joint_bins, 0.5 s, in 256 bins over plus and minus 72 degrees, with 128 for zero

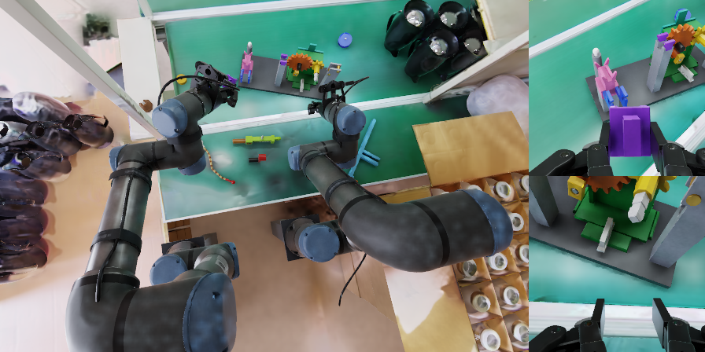R joints -89 -96 -138 -1 86 -5, 510 -381 107, 57 -7 -82, 3 -99 10, 43. L joints -91 -90 -124 -13 61 27, 548 -35 262, 58 -49 -65, -64 -76 0, 34. Camera 140 -14 994, 13 -11 -99, -18 -98 8

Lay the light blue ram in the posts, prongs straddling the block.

113 134 144 54 115 66 157 128 128 128 128 128 128 0
